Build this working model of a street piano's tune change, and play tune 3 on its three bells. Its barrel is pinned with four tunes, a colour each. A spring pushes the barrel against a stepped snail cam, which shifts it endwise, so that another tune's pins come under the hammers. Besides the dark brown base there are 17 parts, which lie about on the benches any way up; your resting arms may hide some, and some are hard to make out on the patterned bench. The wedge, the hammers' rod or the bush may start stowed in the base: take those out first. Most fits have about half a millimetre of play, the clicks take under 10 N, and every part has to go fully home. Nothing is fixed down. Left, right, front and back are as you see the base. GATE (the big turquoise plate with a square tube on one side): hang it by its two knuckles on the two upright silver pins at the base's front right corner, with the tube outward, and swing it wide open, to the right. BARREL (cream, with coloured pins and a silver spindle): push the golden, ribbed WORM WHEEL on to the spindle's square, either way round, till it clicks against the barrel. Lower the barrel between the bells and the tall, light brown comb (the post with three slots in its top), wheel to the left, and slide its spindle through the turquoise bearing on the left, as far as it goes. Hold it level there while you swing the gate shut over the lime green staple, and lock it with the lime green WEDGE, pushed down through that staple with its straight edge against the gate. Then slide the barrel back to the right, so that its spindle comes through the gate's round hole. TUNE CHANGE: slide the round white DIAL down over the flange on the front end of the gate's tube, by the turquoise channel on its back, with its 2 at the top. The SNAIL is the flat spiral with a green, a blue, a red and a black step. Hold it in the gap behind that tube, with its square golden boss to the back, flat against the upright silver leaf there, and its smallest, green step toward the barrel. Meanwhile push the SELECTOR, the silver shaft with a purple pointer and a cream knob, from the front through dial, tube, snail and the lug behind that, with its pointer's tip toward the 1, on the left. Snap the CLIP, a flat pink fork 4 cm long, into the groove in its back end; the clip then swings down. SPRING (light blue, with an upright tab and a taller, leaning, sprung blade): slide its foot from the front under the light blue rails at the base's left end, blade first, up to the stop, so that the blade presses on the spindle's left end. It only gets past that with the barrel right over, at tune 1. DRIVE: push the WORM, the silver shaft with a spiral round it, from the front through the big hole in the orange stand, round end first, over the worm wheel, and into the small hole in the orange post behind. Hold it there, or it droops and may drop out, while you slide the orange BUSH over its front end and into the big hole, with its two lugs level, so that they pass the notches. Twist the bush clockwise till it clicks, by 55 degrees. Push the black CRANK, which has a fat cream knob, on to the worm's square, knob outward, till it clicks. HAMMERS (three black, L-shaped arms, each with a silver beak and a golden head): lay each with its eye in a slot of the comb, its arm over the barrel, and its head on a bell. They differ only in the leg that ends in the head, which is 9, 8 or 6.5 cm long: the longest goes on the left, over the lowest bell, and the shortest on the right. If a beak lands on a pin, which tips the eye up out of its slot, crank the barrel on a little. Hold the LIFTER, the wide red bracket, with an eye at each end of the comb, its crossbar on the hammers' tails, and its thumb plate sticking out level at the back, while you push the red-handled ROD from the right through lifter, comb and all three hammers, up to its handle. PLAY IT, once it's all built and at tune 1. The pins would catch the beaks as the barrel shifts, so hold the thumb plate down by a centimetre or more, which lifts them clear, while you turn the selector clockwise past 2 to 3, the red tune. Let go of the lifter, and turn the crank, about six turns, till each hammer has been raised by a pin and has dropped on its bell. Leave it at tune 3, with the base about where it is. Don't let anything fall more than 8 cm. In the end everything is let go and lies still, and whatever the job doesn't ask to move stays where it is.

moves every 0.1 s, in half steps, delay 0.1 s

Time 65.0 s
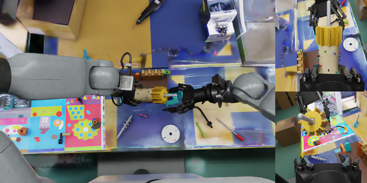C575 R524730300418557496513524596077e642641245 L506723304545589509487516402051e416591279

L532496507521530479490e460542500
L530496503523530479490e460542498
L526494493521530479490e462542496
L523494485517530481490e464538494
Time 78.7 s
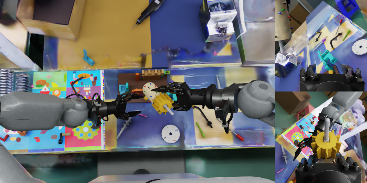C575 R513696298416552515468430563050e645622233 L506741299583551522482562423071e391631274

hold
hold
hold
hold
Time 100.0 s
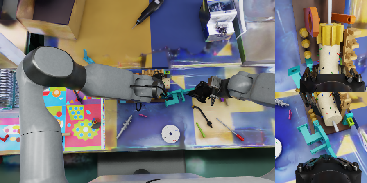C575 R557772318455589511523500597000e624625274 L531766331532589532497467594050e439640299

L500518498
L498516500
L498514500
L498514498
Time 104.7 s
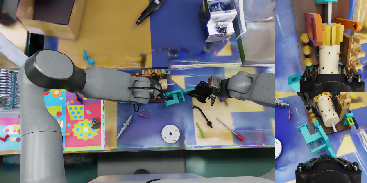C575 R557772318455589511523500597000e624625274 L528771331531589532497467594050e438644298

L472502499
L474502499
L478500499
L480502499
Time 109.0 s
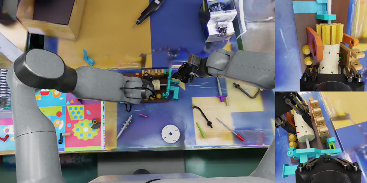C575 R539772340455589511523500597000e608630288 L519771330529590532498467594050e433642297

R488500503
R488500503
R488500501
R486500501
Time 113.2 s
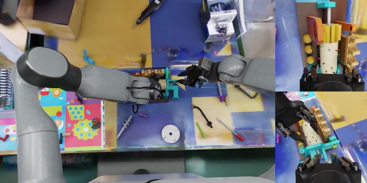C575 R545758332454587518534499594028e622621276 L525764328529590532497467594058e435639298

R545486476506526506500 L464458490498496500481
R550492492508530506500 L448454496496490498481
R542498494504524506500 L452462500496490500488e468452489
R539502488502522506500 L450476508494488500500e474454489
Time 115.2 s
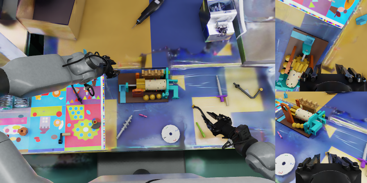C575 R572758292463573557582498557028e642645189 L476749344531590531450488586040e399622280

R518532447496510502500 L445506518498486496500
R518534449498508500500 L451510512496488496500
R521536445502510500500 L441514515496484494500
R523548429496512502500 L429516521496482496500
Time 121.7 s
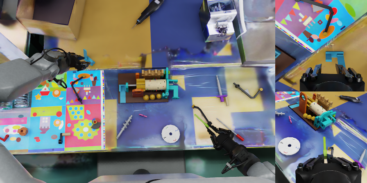C575 R573755282464571561565472571010e636642174 L440764357534586538424501565040e390633273

R485456517511468480491
R487462519513468479491
R485466521513468481491
R485474519513468481491
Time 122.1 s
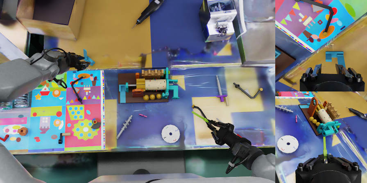C575 R570746286461571558542457580010e638638177 L440764357534586538424501565040e390633273

R485478521513468481491
R485484521513468483491
R485486523515468483491
R489492522513468481491
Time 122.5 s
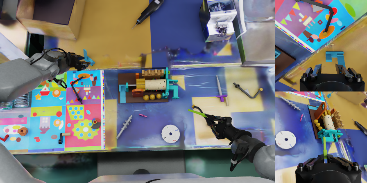C575 R567741291458571556517445582010e641636183 L440764357534586538424501565040e390633273

R487496519513468481491
R489498522515468481491
R487502519515468483491
R489502522515470483491
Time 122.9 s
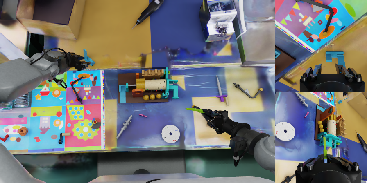C575 R564740295455571554490436576010e643636190 L440764357534586538424501565040e390633273

R489502524515470483491
R487502523517468483491
R487502523517468483491
R487500523517468483491
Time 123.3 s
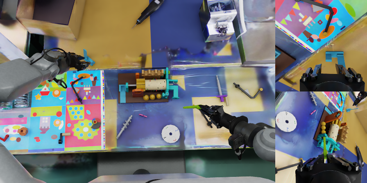C575 R562740299452571552465431563010e645636197 L440764357534586538424501565040e390633273

R487500525517468483491
R493500518510482490491
R493500516508484492491
R493502514510480490491
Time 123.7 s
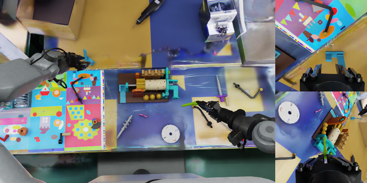C575 R560740303450571549449429549010e647637204 L440764357534586538424501565040e390633273

R493500518510482490491
R498500510506490494491
R496500508506492494491
R496502508506490494491
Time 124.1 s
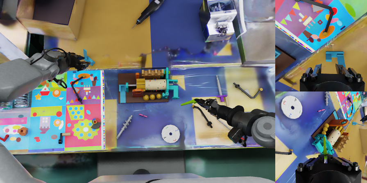C575 R558740305448571549440430539010e647637208 L440764357534586538424501565040e390633273

R494500510506486494491
R497500512506486494491
R497500514508488494491
R500502508506492494491
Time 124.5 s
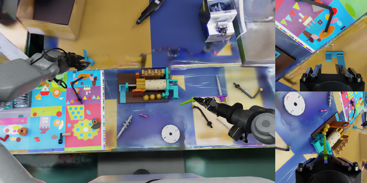C575 R557740307447570547434431530010e647637210 L440764357534586538424501565040e390633273

hold
hold
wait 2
R496500510506488494491
R489500518515474489491
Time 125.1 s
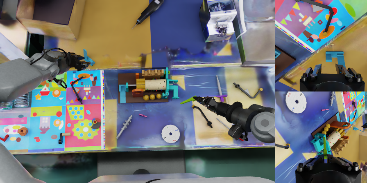C575 R557740308447571547432432525010e647637212 L440764357534586538424501565040e390633273

R487498525519470487491
R487500525519470485491
R487500523521470485491
R485498523521468487491
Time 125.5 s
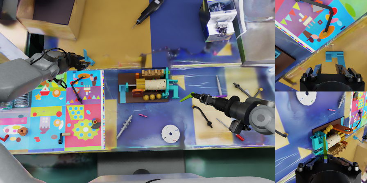C575 R555740312444570545422438501010e647636219 L440764357534586538424501565040e390633273

R487500523519470487491
R487500525521470487491
R485498523521470487491
R487500523519470487491
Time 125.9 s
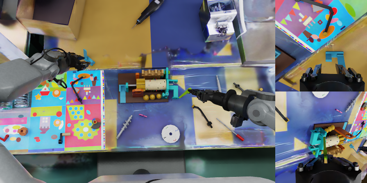C575 R552740316441569542419448473009e647636226 L440764357534586538424501565040e390633273

R487498523521470489491
R487500525521470489491
R487502523521470489491
R487502523521470489491
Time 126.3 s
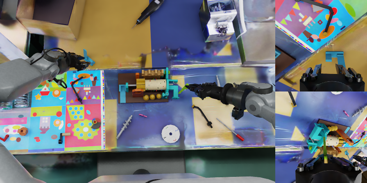C575 R549740321438568539424460449009e646635234 L440764357534586538424501565040e390633273

R489504522521470487491
R487504523523470487491
R487504521521470489491
R487508519521470489491
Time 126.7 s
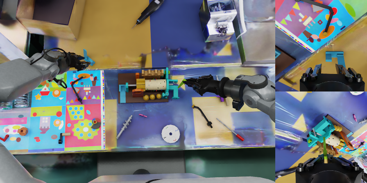C575 R546740326436567536435477428009e644634241 L440764357534586538424501565040e390633273

R489508524522470491491
R487508519520470491491
R489512520521472489491
R487512519523472489491
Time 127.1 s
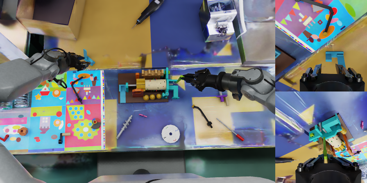C575 R544741330433566533452495413009e641634249 L440764357534586538424501565040e390633273

R487514519522470491491
R487516517520470491491
R489518518523472489491
R489516518522472491491
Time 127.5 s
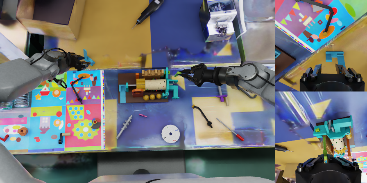C575 R541742335430565530472514405009e637633257 L440764357534586538424501565040e390633273

R489518518522470491491
R489520520522470491491
R487526517518476491491
R489532512514482493491
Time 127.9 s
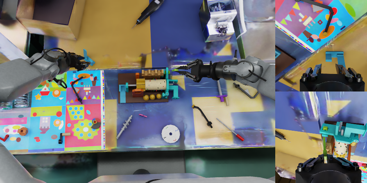C575 R539745339428564527493532405009e633633264 L440764357534586538424501565040e390633273

R488528505510484494491
R494528500504492496491
R496522500
R498522494
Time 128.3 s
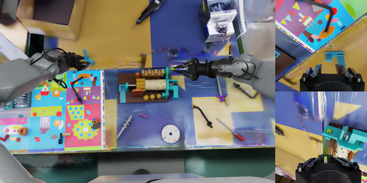C575 R537749341428565525502539408009e629635269 L440764357534586538424501565040e390633273

R498518496
R498516496
R498516496
R498516496
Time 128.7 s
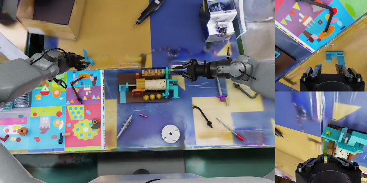C575 R536752341428565525502538408009e628636271 L440764357534586538424501565040e390633273

R498514496
R500510496
R502506496
R502506496
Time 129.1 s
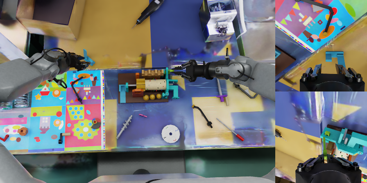C575 R536753341428565525502538408009e627637271 L440764357534586538424501565040e390633273

R502506496
R502504496
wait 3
R496502500
R492502498
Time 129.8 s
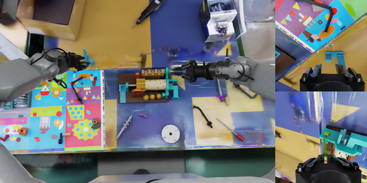C575 R536754341428565525502538408010e627637272 L440764357534586538424501565040e390633273

R494502498
R496500498
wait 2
R498504498498500500491
R498508498
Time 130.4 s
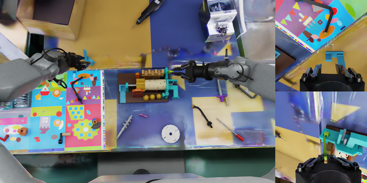C575 R535754341428565525502538408010e627637272 L440764357534586538424501565040e390633273

R498512500
R500512500
R500508496
R500506492
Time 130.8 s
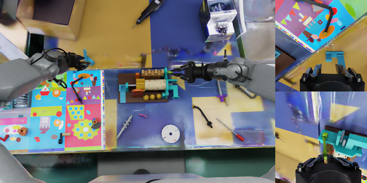C575 R535756340428565524502537407010e626638273 L440764357534586538424501565040e390633273

R500502498492500500491
R502500504484500499491
R500500506482498499491
R500500506482498499491
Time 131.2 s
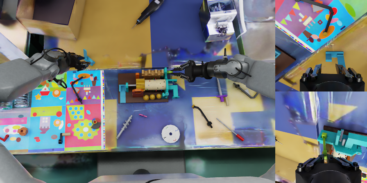C575 R535756341428566520502531405009e625638275 L440764357534586538424501565040e390633273

R500502506482498497491
R500502506482498497491
R500504506482498497491
R500504506482498499491
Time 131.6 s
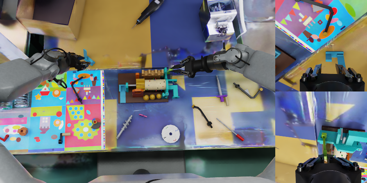C575 R535755343428569511502518402009e621638279 L440764357534586538424501565040e390633273

R500506506484498499491
R500508506484498499491
R498508504488500497491
R498508504488500497491
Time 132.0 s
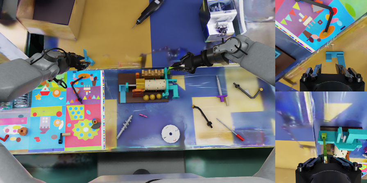C575 R535756345428570503503507400009e616639283 L440764357534586538424501565040e390633273

R498504504486498499491
R498506504490498500491
R498506500
hold
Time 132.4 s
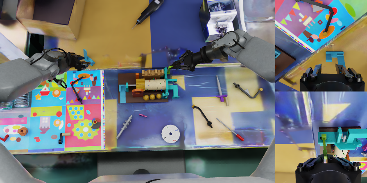C575 R535757346429570498503500400009e612641286 L440764357534586538424501565040e390633273

hold
hold
R498508498
R498514498
R498518498
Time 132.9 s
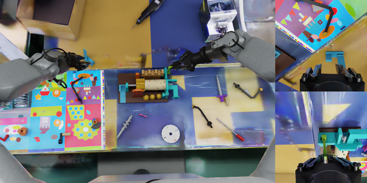C575 R535757346429570498503500400009e612642286 L440764357534586538424501565040e390633273

R498520500
R498522500
R498522500498498500491
R498512500
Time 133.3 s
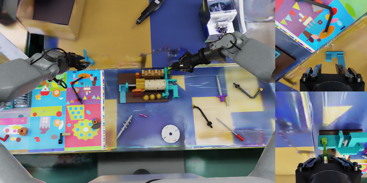C575 R534761346429570497503499400009e610644287 L440764357534586538424501565040e390633273

R498512500
R498512500
R498512500
R500506498
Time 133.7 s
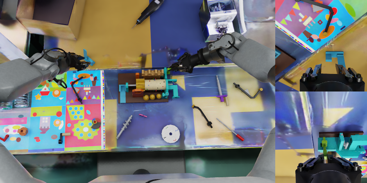C575 R534764346429570496504499400009e608646288 L440764357534586538424501565040e390633273

R500506500
R500510500
R498512500
R498510500
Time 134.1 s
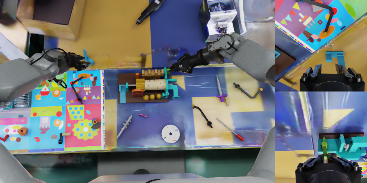C575 R534765346429570496504499400009e608647288 L440764357534586538424501565040e390633273

R498508500
R498506498
R498506498
R500506500
R500506500
R498506498
R498506498
R500506498
R500506500
R498506500
R498506498
R500506498
R500506498
R498504500 L504512506
R498500500 L505524512500502502500
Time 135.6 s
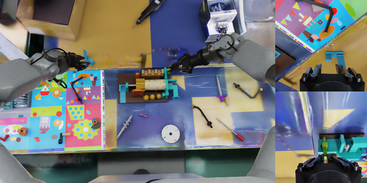C575 R534765346429570496504499400010e607648288 L440764357534586538424501565040e391634274

R498500500498500500514 L505540512
R498500500498500500512 L502548510
R512488501500500500509 L502544508
R526474503 L504534510
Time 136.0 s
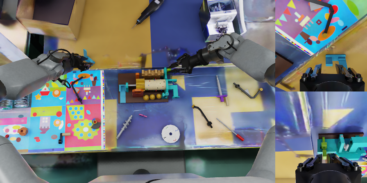C575 R534765345429570495504498400019e607647288 L442772359533586538424500566040e395639277

R534468504498506500500 L505520512
R530470499494508500500 L504516508e521504517
R524474497494508502500 L502512508e519498517
R520476501496508502500 L498508504
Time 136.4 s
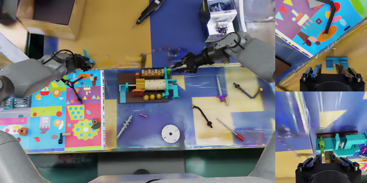C575 R538760345429570495501494400020e611644286 L444776361534586538424501565040e398642280

R516484499496506500500 L496504506
R510488496494508500540 L498504502500498500460
R506490494494510502540 L498504500500498500460
R506492494494510502540 L498502500500500500473
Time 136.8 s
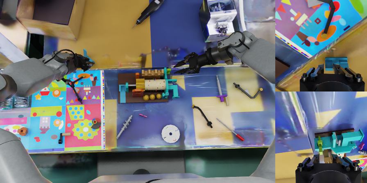C575 R540758343428569496496490401041e613642285 L444777362533586538424500565024e400642281

R506492494494510500538 L498502500500500500481e510492508
R504492496494508500527 L498502500500500500481e512490511
R504490496494508502514 L496502498500500502481
R504494496496508500500 L496500498
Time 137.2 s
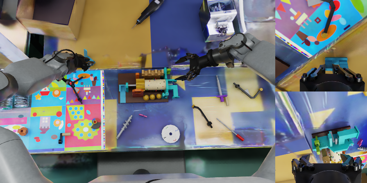C575 R541757342428569496490485402087e615641283 L444777362533586539424500565020e401641282

R506496498 L496500498
R504494502
R504496506
R504498504
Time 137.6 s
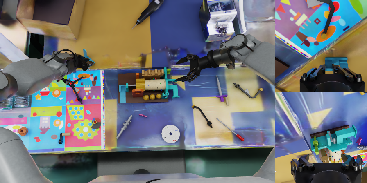C575 R541756341428569497488483402088e616640282 L443777362533586539424500565020e401641282

R504498504
R504498504
hold
hold
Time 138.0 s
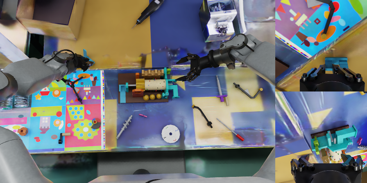C575 R541756341428569497488483402088e617640282 L443777362533586539424500565020e401640282

hold
R501494488488512501500 L502470500
R501490476478524503500 L502440500
R503492480486514501500 L502448510
R503494482488510501500 L504448508
R499492480484516501500 L502438500
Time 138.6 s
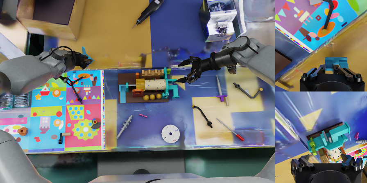C575 R542755338427568498477473407088e620639280 L443769361533587538424500565020e399634281

R501492476484518501500 L502424510
R503492476484518503500 L516434491502512498490
R503492476482520503500 L530444467500522498490
R503496476482518501500 L530454463500522498490e497454488
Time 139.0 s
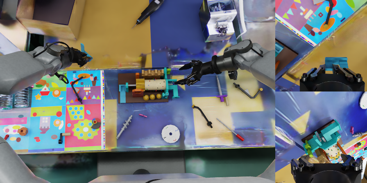C575 R542753334426567500465461415088e623637276 L445757358535587536428501569020e395625277

R501494476482518503500 L534466460500524500490e502462494
R501494474480520503500 L538478450500530500490
R501496476484516501500 L536486460500524498490
R501496478484516501500 L534490460502524498490
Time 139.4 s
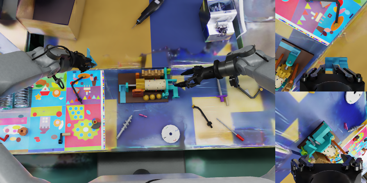C575 R542753330425566502454450427088e627637272 L452752348541587528442501581020e395619276

R501496476480520503500 L540492452502530500490
R501498478484516503500 L536494460500524500490
R501500476484516503500 L536492460500524498490
R501500474480520503500 L540492452500530498490
